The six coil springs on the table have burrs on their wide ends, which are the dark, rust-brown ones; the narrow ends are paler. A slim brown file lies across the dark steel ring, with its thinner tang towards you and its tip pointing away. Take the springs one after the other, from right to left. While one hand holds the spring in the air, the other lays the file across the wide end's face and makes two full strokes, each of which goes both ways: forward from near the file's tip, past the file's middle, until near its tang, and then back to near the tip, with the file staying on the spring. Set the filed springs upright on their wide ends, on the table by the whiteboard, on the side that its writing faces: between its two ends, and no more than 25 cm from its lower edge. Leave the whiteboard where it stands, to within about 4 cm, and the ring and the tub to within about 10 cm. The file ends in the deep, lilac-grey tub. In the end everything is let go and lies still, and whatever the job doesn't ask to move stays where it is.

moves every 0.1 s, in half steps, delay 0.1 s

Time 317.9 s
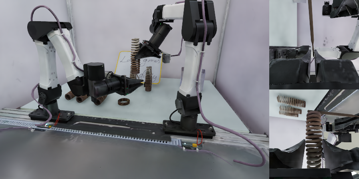C521 R501537446444582489519500402048 L507554411575500566499400501004

hold
hold
hold
hold
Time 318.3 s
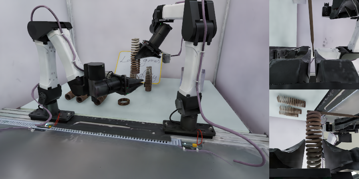C521 R501537446444582489519500402048 L507554411574500567499400501004

L504522499503500508497
L506542499506500513497
L506564501510500523497
L507582505513502530497
R509490519502506502490 L503584518513504543497
R518484538507512505490 L498580529512508549497
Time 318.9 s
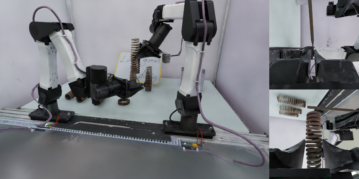C521 R501537446444582490519500402048 L507560411574504568508400497004

R530482562511520506490 L495568533510508551497
R540486577513524508490 L493552532506510548497
R542490585516526510490 L490546524503510544497
R540506587518524509490 L489546522501510546497
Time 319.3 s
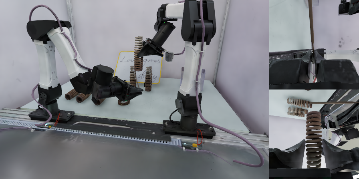C521 R507536455442581499507504400048 L507566417573516567528404493004

R540520585518524511490 L485548523501510546497
R537532581518524511490 L483544523499510547497
R533558570512524510490 L479542524499508545497
R530576560509524509490 L475540524499508545497
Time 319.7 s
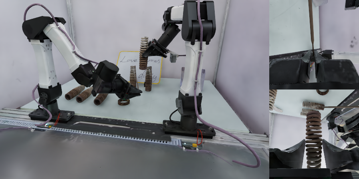C521 R513539466440579512496511401048 L506570421570529565546412491004

R525580555509522509490 L475538524499508545497
R522580551509522509490 L472536525497506545497
R520576549511522508490 L472534525497506545497
R519576546511522508490 L469532523497506545497
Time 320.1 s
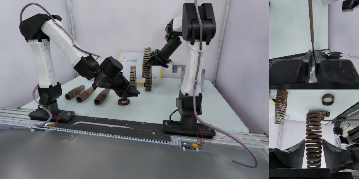C521 R517553471440578517486511402048 L503572424564542564560421491004

R516582540509520507490 L465532524497508545497
R514584538505518505490 L463532524497508547497
R512586539505516505490 L463528522497508547497
R510588537498514502490 L459526525498508551497
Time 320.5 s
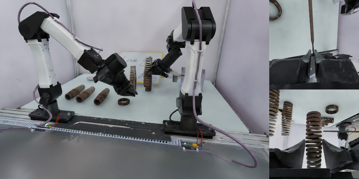C521 R519566474440578520479510403048 L500574428557553563573433491004

R510586535494512501490 L456528527497508555497
R507576531492510499490 L448534532498506561497
R506568525489506496490 L443542533496506565497
R505554517491506495490 L438552532495508570497
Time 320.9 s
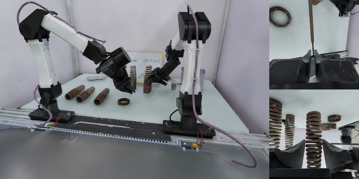C521 R519578478441579517476503403048 L497573433546564562585448491004

R504544514493504495490 L434558531493508574497
R506522513499504494490 L432560531493508572497
R506510515503504493490 L434558529493508572497
R506502515505504495490 L431576527493508568497
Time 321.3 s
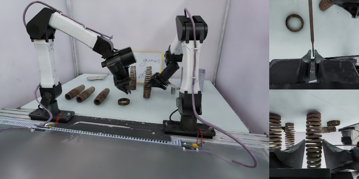C521 R519584478441579513476498403048 L492577439527576560596474491004

R506502515505504495490 L437586524492508562497
R508502515505504495490 L444582517492506552497
R506502515505504495490 L457574509493504535497
R506502513505504495490 L472562502496504523497
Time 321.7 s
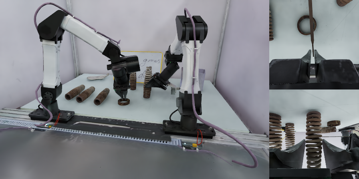C521 R519584478441580513476499403048 L486587442510581558599496489004

R506500509503504495490 L480554501496502515497
R503500508 L478558501496500513497
L476558500496500513497
L474556500496500511497
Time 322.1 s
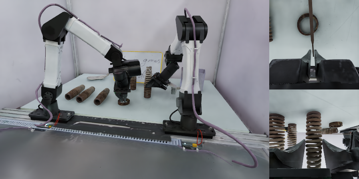C521 R520584480443581515474500403048 L486591442509581557599498488004

L476552502498500511497
L476552502498500511497
L476552502498500511497
L474548502498500511497
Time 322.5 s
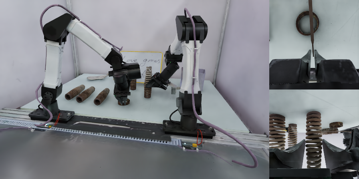C521 R520584480443581516474500403048 L487594442509581557599497487004

L474542502498498511497
L476536502498498511497
L474534502498498512497
L474532502498498512497
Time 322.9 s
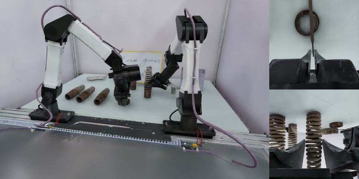C521 R520584480443581516474500403048 L487595442510581557599497487004

L474530502498498511497
L474530502498498511497
L476526502498498511497
L482518501497500509497
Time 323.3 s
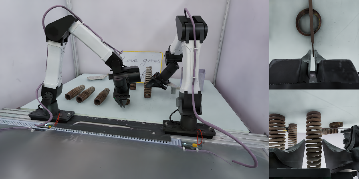C521 R520584480443581516474500403048 L484598442506582557599501488004

L492508499
L493504497
L493504497
L493504497
L496504499
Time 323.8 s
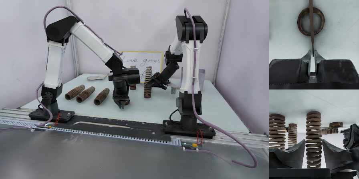C521 R520584480443581516474500403048 L484599442506582557599501488004

L498502498
hold
R500498498500500500535 L500502498498500500540
R500498498500500500535 L498502498498500500540
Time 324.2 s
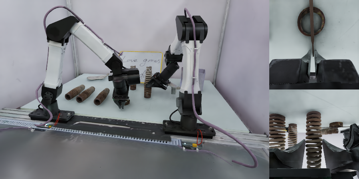C521 R520584480443581516474500403049 L484599442506582556599502488010

R500498498500500500533 L500500500500500500540
R503508493 L502496502502500498540
R504518489493500497500 L504494501504500497537
R504520489493500497500 L504496501504500497522
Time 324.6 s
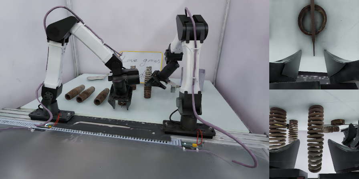C521 R519581481442579518474503403081 L483600442505583555599502488080

R504520489493500497500 L504496501
R504520489493500497500 L503496504
R504520489493500497500 L503496504
R502520489493500497500 L501496504
R502520489493500497500 L501496504
R502518489493500497500 L501496504
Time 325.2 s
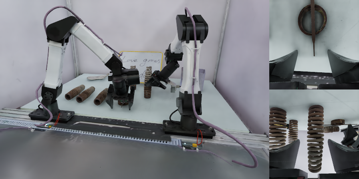C521 R519582481442579518474503403081 L483600442505583555599502488082

R524506484495500497500 L501472504
R544490483 L502448502
R565472478 L499422508496500501500
R581458473 L498398512492500499500
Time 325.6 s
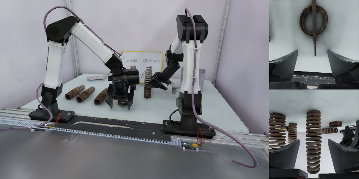C521 R524584479443581515473499404081 L482598442503583556599504488082

R582442471506496499500 L495386517486500498500
R555440479510492498500 L488412512486500500500
R540426471517484491500 L472436515473502506500
R530420459522476484500 L460456516461506510500
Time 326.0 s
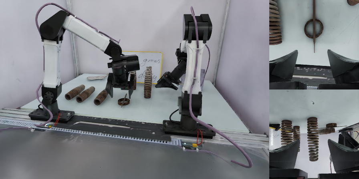C521 R535581474444582514473498404081 L482584446504584554599501490082

R530422457521476480500 L462462518459506509500
R521424452524474474500 L459460525452508506500
R508434448525470468500 L459462523446512504500
R489444443526464461500 L453470526438514504500
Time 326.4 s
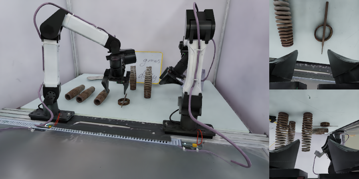C521 R538572467451586515484508402081 L474582454497593538599506492082

R479452443526462459500 L446474531436512502500
R467466444524460460500 L443486525431516501500
R467478446522462460500 L442496519429518501500
R468488452520464458500 L442500517429518501500
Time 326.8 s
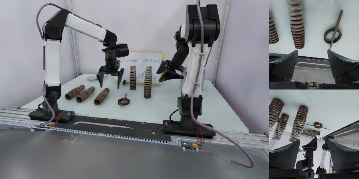C521 R532565459464591518507522403081 L464580464495599512599506492082

R467492461522464458500 L440498518429518499500
R465494469524466458500 L449492512436516494500
R466498477524466460500 L456490505444514493500
R465498485526468459500 L478486489458512490500
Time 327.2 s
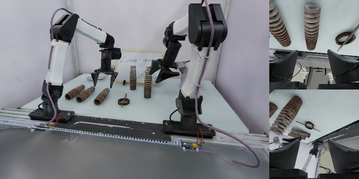C521 R524565451476595519532526409081 L453583472491599486599507488082

R467498493528470461500 L497482480472510490500
R464498500533470462500 L510480476480508489500
R462496506535470464500 L513480480484504490500
R459496511537470466500 L516482483487502492500
